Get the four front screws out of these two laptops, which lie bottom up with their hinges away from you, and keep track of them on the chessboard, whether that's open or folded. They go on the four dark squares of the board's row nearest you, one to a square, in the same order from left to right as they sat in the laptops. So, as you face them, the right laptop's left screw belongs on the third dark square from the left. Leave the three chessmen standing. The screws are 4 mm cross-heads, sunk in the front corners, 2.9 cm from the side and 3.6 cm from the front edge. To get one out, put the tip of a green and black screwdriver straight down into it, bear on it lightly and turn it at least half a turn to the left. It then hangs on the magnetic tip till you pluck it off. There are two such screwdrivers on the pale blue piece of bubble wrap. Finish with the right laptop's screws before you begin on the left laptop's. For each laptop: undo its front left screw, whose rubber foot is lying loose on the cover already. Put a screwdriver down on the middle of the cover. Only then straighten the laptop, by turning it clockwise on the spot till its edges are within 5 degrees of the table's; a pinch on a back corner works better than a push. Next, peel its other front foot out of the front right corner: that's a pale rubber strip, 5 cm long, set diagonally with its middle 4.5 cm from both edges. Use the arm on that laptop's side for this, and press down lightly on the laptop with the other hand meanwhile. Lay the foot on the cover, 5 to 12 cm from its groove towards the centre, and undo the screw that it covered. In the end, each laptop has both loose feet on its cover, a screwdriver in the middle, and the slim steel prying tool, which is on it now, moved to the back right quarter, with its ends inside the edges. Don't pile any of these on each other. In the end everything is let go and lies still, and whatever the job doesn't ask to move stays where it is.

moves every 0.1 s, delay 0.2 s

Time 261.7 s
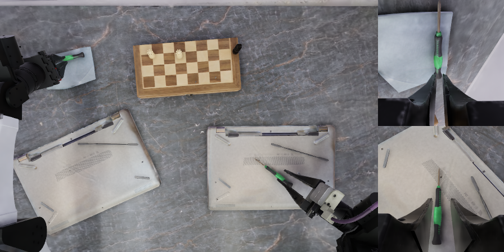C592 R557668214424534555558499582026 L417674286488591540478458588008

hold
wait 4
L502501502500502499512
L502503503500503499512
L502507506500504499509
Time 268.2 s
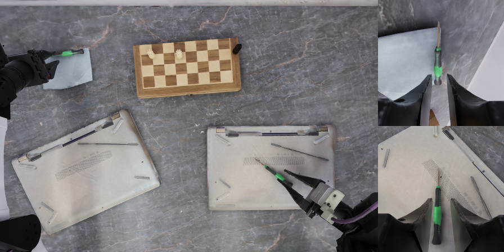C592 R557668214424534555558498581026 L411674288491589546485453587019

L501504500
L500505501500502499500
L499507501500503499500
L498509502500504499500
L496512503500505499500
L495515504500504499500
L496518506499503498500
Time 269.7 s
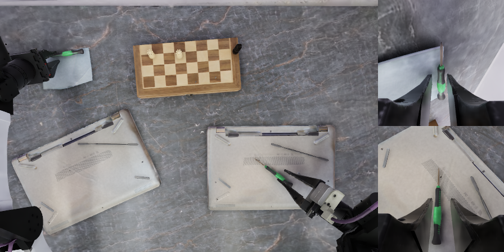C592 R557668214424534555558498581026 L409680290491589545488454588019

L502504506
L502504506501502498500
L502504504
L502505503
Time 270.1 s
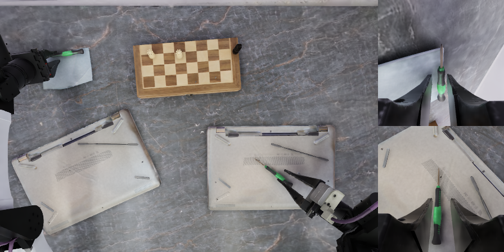C592 R557668214424534555558498581026 L409681290491589545488454588019

L502505501
L501504501
L501503501
L500503499
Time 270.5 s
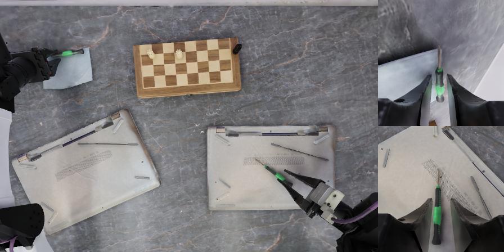C592 R557668214424534555558498581026 L409681292493588546488453588019

L500502498
L500502498
L500502498
L500502498
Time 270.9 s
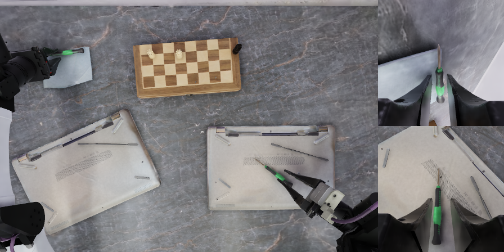C592 R557668214424534555558498581026 L410681292493588547488453587019

L499502498
L499502498
L500502498
L500502498
L500502499499500500491
L500503500499500500491
L500502500499500500493
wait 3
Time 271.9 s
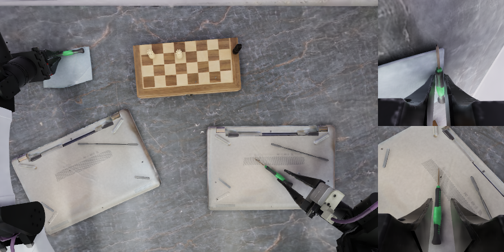C592 R557668214424534555558498581026 L410682292494589546488454588011

hold
hold
hold
hold
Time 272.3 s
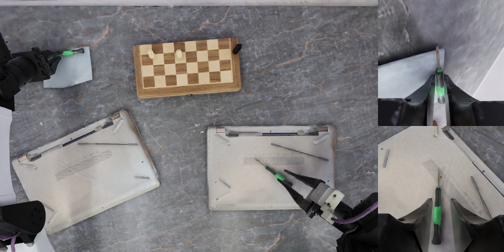C592 R557668214424534555558498581026 L410682292494589545488454588011

L500500501501500500489
L500500501501500500489
L500500501501500500491
L499500501501500500491
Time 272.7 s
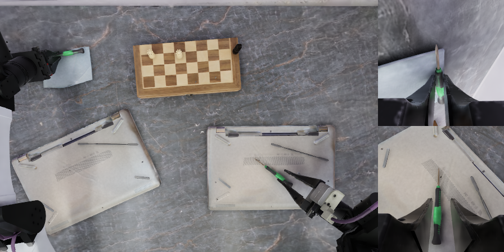C592 R557668214424534555558498581026 L410682292494589545488454588009

L499500501501500500491
L500498499500500500491
L500496496
L501489493498500500491
L501482490
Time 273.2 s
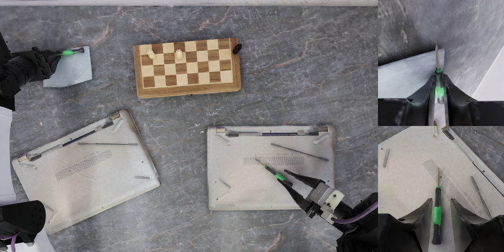C592 R557668214424534555558498581026 L410682292494589546489454588009

L503472485497502500491
L505464481497504500491
L510457465494510500491
L514452453493515500491
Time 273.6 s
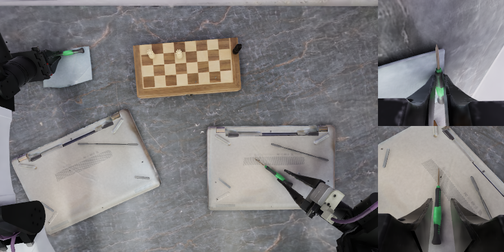C592 R557668214424534555558498581026 L410681291494589545489455589009

L518450435490522500491
L520449426490527500491
L520456420489530502491
L519465416488531503492
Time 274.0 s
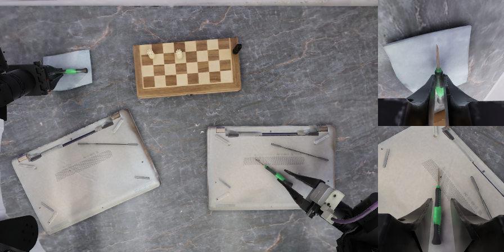C592 R557668214424534555558498581026 L413677277500594534501466594009

L518474415488532504492
L518480414488533504492
L517484415489533505492
L517486417490533505492
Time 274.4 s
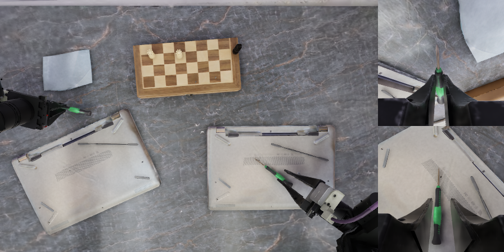C592 R557668214424534555558498581026 L418672253505598519528481594009

L518492422492533507492
L516497427493532508492
L512502442496525508492
L508504456498519507492
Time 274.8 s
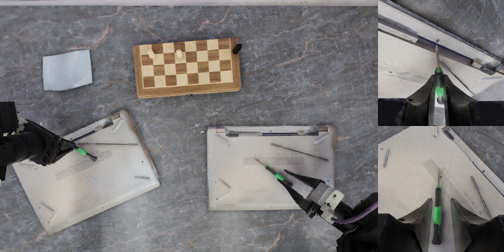C592 R557668214424534555558498581026 L423673228506600504555493583009

L504503478501511505492
L502502490503506503492
L501501498504503502492
L501500499503502502492
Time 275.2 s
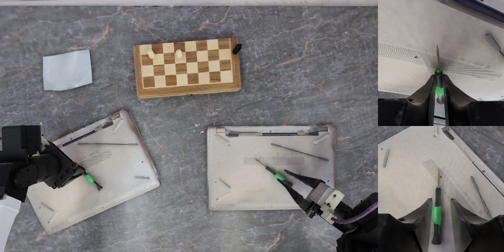C592 R557668214424534555558498581026 L426677213503600496569501572009

L501499498
L501500497
L501500496
L501500497
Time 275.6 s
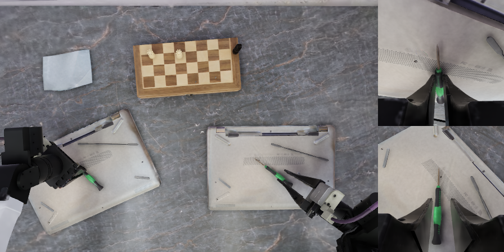C592 R557668214424534555558498581026 L426678213502600498570500572009

L501500497
L501500497
L501500497
L501499497
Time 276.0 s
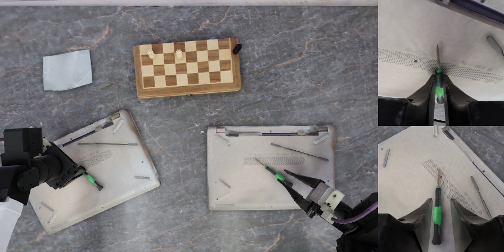C592 R557668214424534555558498581026 L426678213502600498570500572009

L501500497
L501500497
L501500497
L501500497
L501500497
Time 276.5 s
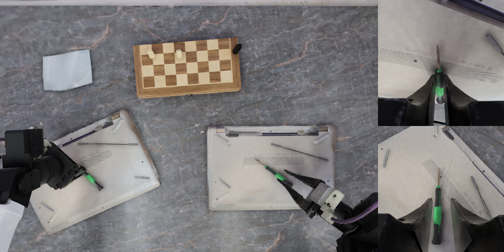C592 R557668214424534555558498581026 L426678213501600500570500571009

L501500497
L500500497
L500500497498499500522
L500500497498499500522
L500500498498499500520
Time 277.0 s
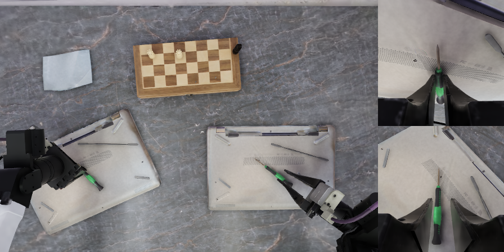C592 R557668214424534555558498581026 L427678213500600500571500571010

L500498502
L500498503
L500498504
L500498504
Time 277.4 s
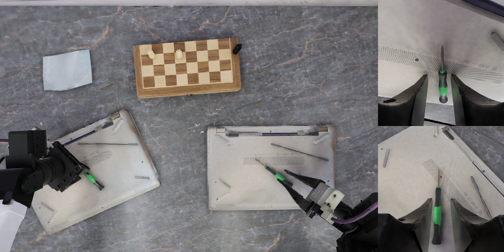C592 R557668214424534555558498581026 L427678212500600498571502570030

L499495505
L498491506502498501500
L495486511508497506500
L491482515514496512500
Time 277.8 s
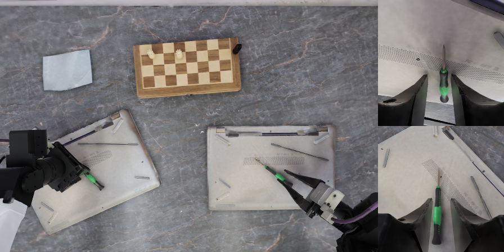C592 R557668214424534555558498581026 L427678212500600497571502570030

L490477519528494523500
L491471522540493532500
L493470516549493538500
L493469517554491541500
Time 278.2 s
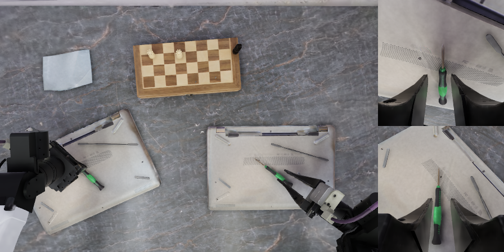C592 R557668214424534555558498581026 L426675213483598510570504572030

L494473515556490541500
L495473512556489540500
L498477508553491536500
L499478504551493533500
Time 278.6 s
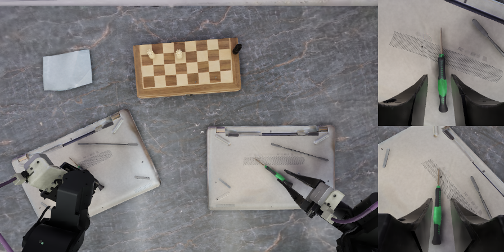C592 R557668214424534555558498581026 L429672211453577543571503570030

L499486501538495525500
L499494498526497518500
L496495500516496510500
L494493500512496506500
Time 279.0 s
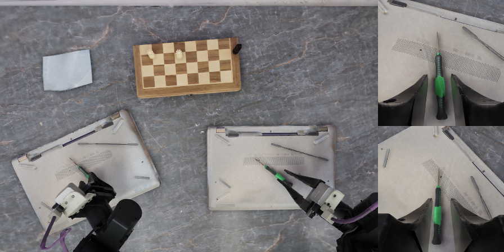C592 R557668214424534555558498581026 L431673209436540566572503569030

L493491501509496503500
L494493501507497502500
L495495499506498502500
L495496499505498501500
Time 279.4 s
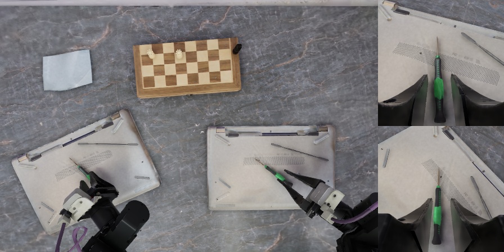C592 R557668214424534555558498581026 L431673210433531568571502570030

L495497499504498501500
L498497500
L499498500
hold
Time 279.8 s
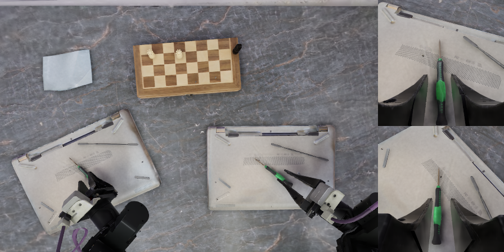C592 R557668214424534555558498581026 L430672210432528568570500571030

hold
hold
hold
hold
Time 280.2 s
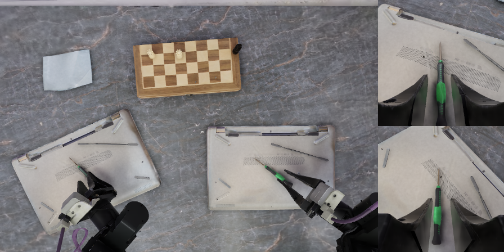C592 R557668214424534555558498581026 L430672210431527567570499572030

L501502499
L501504498500499500500
L503507499
L504511499500499500500
L503513500
L503512502
L501509502499499501500
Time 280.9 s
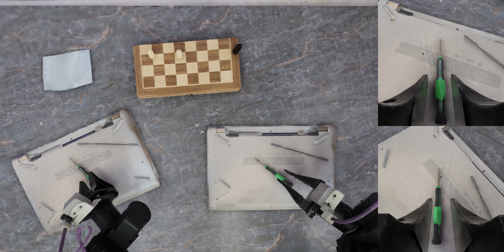C592 R557668214424534555558498581026 L431674209431527567569498572030

L500507502
L500504501
L501502502
L500502502
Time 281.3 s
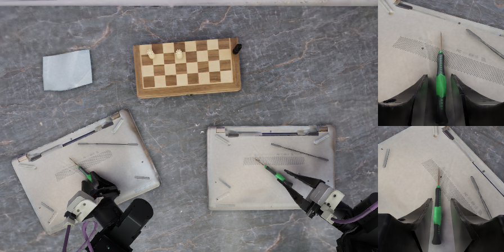C592 R557668214424534555558498581026 L431676209431527567569499572030

L500502502
L500502501
hold
hold
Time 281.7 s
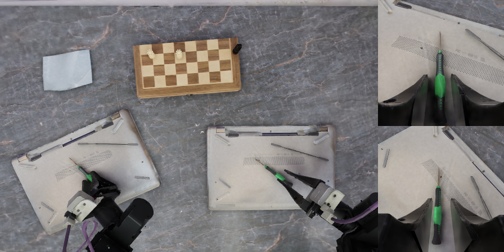C592 R557668214424534555558498581026 L431677209431527567569499572030

hold
hold
hold
L501501501499501500470
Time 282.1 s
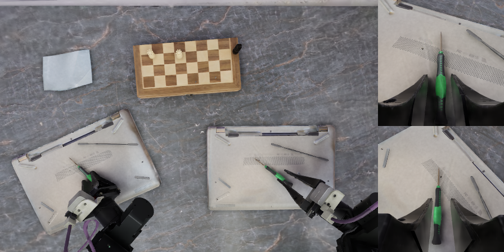C592 R557668214424534555558498581026 L431677209430526567569499573030

L502501501499501500470
L502501501499501500481
L501501501499501499489
L501501501499501500489
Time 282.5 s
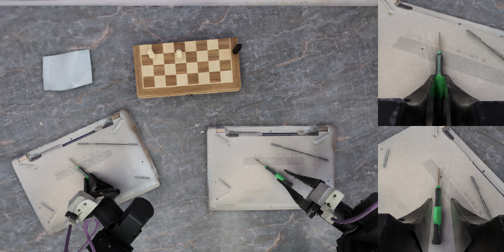C592 R557668214424534555558498581026 L431677209430526567569499573012

L501501501499500499489
R494499503500501499500 L500498499498500500490
R488497506501503498500 L498496497497500501490
R466495504503503498500 L497491494493501503490
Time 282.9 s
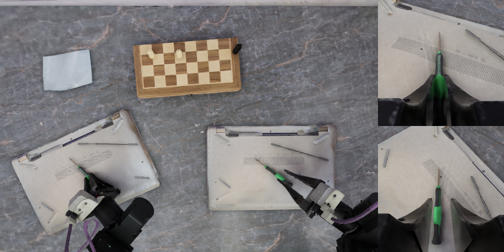C592 R557668214424534555558498581026 L431677209430526567569500572012

R448492502504502499500 L495486492490502504490
R432488498506502501500 L490480488479505505490
R427485500508504503500 L485475484469507506490
R425484499508506506500 L478473478457511506490
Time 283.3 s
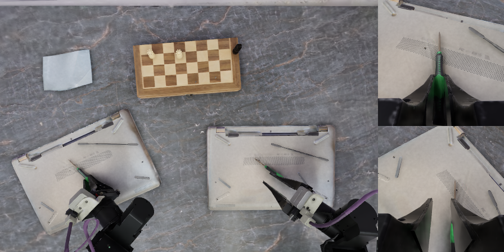C592 R545669211422535552555496584026 L430676208430529566570507571012

R425482499509508508500 L472475471447514507490
R425482500508509510500 L469479462441518504490
R425484498507510511500 L470480457439520501490
R425484497507511512500 L473480454440523497490
